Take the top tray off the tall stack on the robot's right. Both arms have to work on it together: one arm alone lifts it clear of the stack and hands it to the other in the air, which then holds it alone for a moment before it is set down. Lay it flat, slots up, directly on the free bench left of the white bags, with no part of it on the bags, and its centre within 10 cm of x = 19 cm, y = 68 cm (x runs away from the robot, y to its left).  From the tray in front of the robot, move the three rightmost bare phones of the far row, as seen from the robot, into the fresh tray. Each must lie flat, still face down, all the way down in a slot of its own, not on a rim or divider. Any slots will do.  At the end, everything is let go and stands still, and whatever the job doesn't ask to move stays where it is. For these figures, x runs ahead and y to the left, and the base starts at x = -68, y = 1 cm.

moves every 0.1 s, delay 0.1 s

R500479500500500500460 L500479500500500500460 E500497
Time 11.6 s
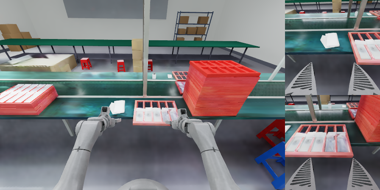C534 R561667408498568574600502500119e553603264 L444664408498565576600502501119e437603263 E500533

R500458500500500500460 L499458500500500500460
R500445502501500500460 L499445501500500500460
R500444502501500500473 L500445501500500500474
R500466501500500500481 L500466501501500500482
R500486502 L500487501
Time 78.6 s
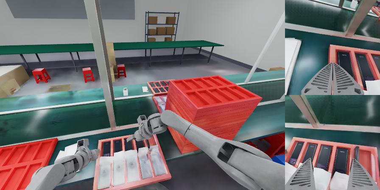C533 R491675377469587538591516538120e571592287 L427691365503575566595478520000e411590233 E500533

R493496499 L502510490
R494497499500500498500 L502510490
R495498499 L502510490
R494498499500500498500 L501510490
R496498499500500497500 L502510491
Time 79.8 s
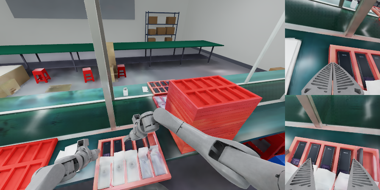C533 R487672376474589538592511539120e564591288 L427691365503575566595478520000e411590233 E500533

L502510490
L502510491
R501513501e500501499 L502510491
R504539501e497502497 L502510490
R509558503501501499500e495503495 L502510490
R509550502501501498500e495502497 L502510490
R505525501e496501499 L501510490
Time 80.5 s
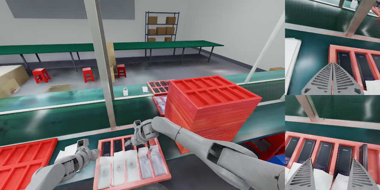C533 R489687376475589538592509539120e564592287 L427691365503575566595478520000e411590233 E500533

R501505504 L501510490
R499499504 L502510490
R500499504 L502510490
R500499504 L502510490
R500500502 L502510490
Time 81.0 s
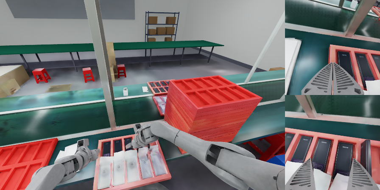C533 R490691376476589538592508539120e563592287 L427691365503575566595478520000e411590233 E500533

L501510491
L501510491
L502510490
L502510490
R501502501499499500500 L502510490
R502503502 L502510490
R505502503 L501510490
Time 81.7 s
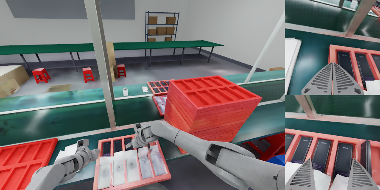C533 R490691377475589538592509539120e563592287 L427691365503575566595478520000e411590233 E500533

R504502500 L501510490
R504504499 L502510490
R502506499 L502510490
R502507499 L502510490
R502507500 L501510490
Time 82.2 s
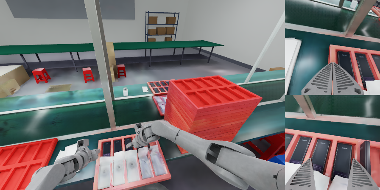C533 R490692377474589538591510539120e563592287 L427691365503575566595478520000e411590233 E500533

R502506500 L501510491
R502506499500500500500 L502510491
R499504499 L502510490
R497503498 L502510490
R495503497499500500500 L502510490
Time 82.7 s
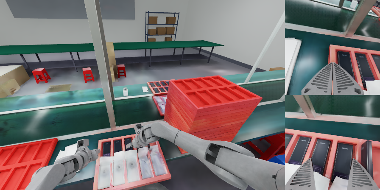C533 R490693378474589538591510539120e563592287 L427691365503575566595478520000e411590233 E500533

R493502496 L501510490
R495501497 L501510490
R496501497 L502510490
R501502498 L502510490
R503502498 L501510490
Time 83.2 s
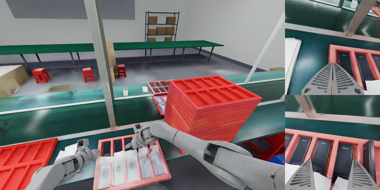C533 R488694378474589538592510539120e562592287 L427691365503575566595478520000e411590233 E500533

R504501498 L501510490
R502502498 L502510490
R500504498 L502510491
R499505498 L501510490
R500505498 L502510490
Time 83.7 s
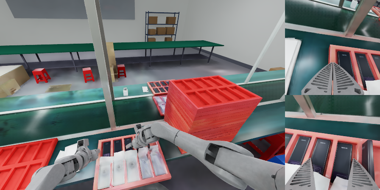C533 R489694378474589538591510539120e562592287 L427691365503575566595478520000e411590233 E500533

R500503499 L502510490
R500502499 L501510490
R500502499 L501510490
R500502499 L502510490
R500502499 L502510490
L501510490
L501510490
L502510491
L502510490
L501510490
R498501499 L501510490
R495500499 L502510490
R493500498 L502510490
R492500498 L501510490
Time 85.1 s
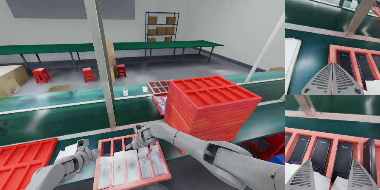C533 R489695377475589538592510539120e561592287 L427691365503575566595478520000e411590233 E500533

R490500497 L501510490
R489499497 L502510490
R490499497 L502510491
R491500497 L502510491
R491496497499499505500 L502510491
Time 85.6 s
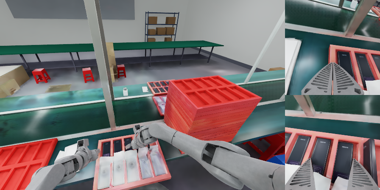C533 R489695378476589538592509538121e561592287 L427691365503575566595478520000e411590233 E500533

R491492497498499508500 L502510491
R492488497497500512500 L503510491
R492487497497500513500 L503510491
R492489496498500510500 L502510491
R491491496498500507500 L502510491
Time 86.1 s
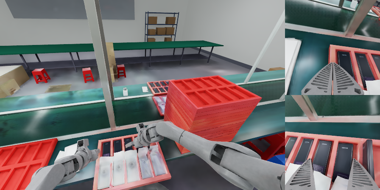C533 R488692378465586536590520539121e567592287 L427691365503575566595478520000e411590233 E500533

R490492495498499505500 L502510491
R490493495499499503500 L502510491
R489493495 L502510491
R489493494 L502510491
R488492494498500503500 L502510491
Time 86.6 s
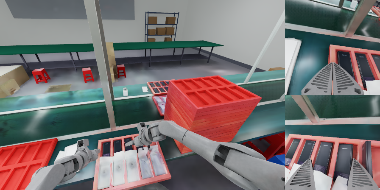C533 R488689378463585536589523539121e569592286 L427691365503575566595478520000e411590233 E500533

R488492494498499503500 L502510491
R488493493498499502500 L502510491
R488493493 L502510491
R487493493499499503500 L502510491
R487493493499499503500 L502510491
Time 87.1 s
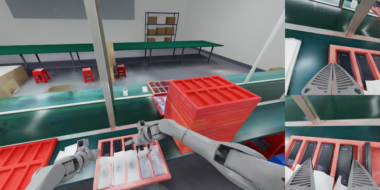C533 R487686378463585536590523538121e569592286 L427691365503575566595478520000e411590233 E500533

R487494492498499503500 L502510491
R486494492498499502500 L502510491
R486494492 L502510491
R486493492498499503500 L502510491
R486494492498499503500 L502510491
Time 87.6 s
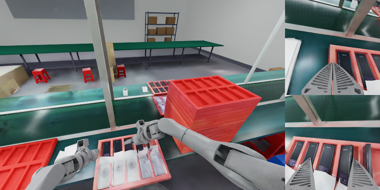C533 R486684378463585537590523538121e569592286 L427691365503575566595478520000e411590233 E500533

R486495492498499503500 L502510491
R487495492 L503510491
R487495492 L502510491
R487497491 L502510491
R488498491 L502510491
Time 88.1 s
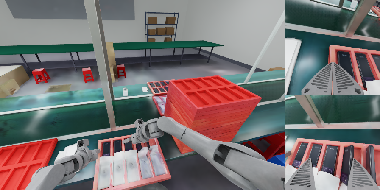C533 R483681377462585537589524538121e568592286 L427691365503575566595478520000e411590233 E500533

R489498491 L502510491
R489498491 L502510491
R492500492 L502510491
R495502493 L502510491
R497503493 L502510491
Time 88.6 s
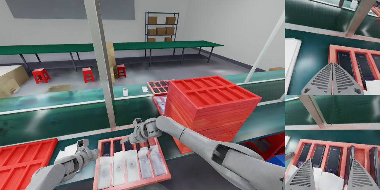C533 R481679377461584536589525538121e567592286 L427691365503575566595478520000e411590233 E500533

R497503493 L502510491
R497503493 L502510491
R497503493 L502510491
R497503493 L502510491
R497503493 L502510491
R496502493 L502510491
R494502493 L502510491
R493502492 L502510491
R493502492 L502510491
R494502493 L502510491
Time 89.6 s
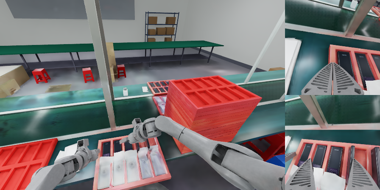C533 R479679376460584536589526538120e566592286 L427691365503575566595478520000e411590233 E500533

R494502493 L502510491
R495503494 L502510491
R496503495 L502510491
R496504495 L502510491
R496503495 L502510491
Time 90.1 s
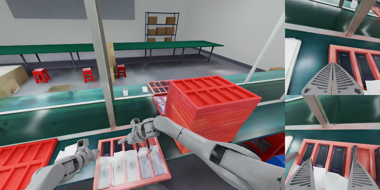C533 R477679375460584536588526539120e565592286 L427691365503575566595478520000e411590233 E500533

R496502496 L502510491
R496502496 L502510491
R496502496 L502510491
R497502496 L502510491
R498501497 L502510491
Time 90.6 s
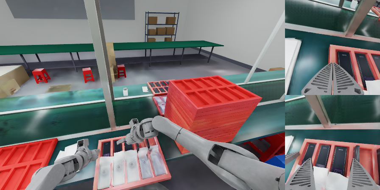C533 R475678374460584536588526539120e564592286 L427691365503575566595478520000e411590233 E500533

R499500497 L502510491
R497496499500500498500 L502510491
R496493501500500496500 L502510491
R489490499500499494500 L502510491
R486489498501499493500 L502510491
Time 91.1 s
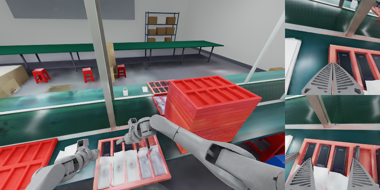C533 R474677374464586536590522538120e561592287 L427691365503575566595478520000e411590233 E500533

R485491496501499495500 L502510491
R487495495500499497500 L502510491
R491498496499500497500 L502510491
R493499497 L502510491
R493498497500499498500 L502510491
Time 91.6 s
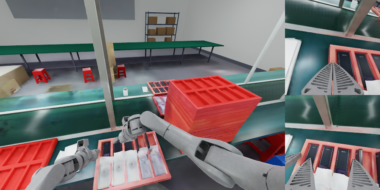C533 R469673374470588538591515539120e554590288 L427691365503575566595478520000e411590233 E500533

R495499497500499497500 L502510491
R494499497 L502510491
R494499498499500498500 L502510491
R496500498e488500497 L502510491
R498500498e492501497 L502510491
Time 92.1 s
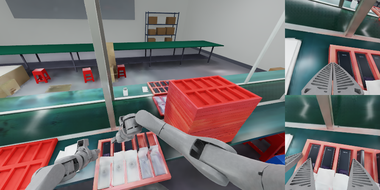C533 R467672373473588538591511539120e550589289 L427691365503575566595478520000e411590233 E500533

R499503496 L502510491
R499504496 L502510491
R500503497 L502510491
R500503498 L502510491
R500502499 L502510491
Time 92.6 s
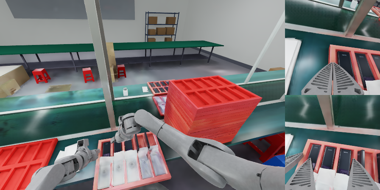C533 R466672373473589538591511539120e548589288 L427691365503575566595478520000e411590233 E500533

L502510491
L502510491
R501513500e501502499 L502510491
R504539500e500503497 L502510491
R510558501e500503496 L502510491
R512550502501501499500e500503497 L502510491
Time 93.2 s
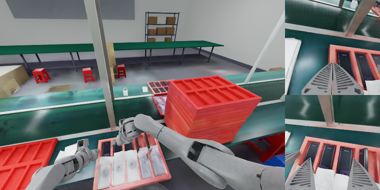C533 R467681372473589537591511540120e548590287 L427691365503575566595478520000e411590233 E500533

R507524503e500502499 L502510491
R501505503 L502510491
R499499504 L502510490
R499499503 L502510491
R499499503 L502510491
R499499503 L502510491
R500499503 L502510491
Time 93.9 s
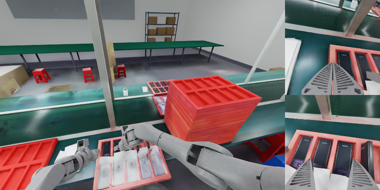C533 R469691372474589538591510539120e548590286 L427691365503575566595478520000e411590233 E500533

R500500502 L502510490
L502510491
L502510491
L502510491
R502502502499500501500 L502510491
R503503504 L502510490
R505504504 L502510491
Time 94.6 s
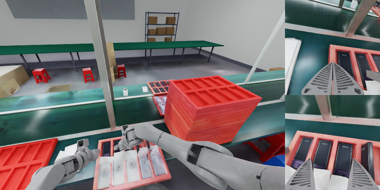C533 R469691373473589538591511539120e548590286 L427691365503575566595478520000e411590233 E500533

R505503503 L502510491
R504504501 L502510491
R503506501 L502510491
R502507501 L502510491
R502507500 L502510490
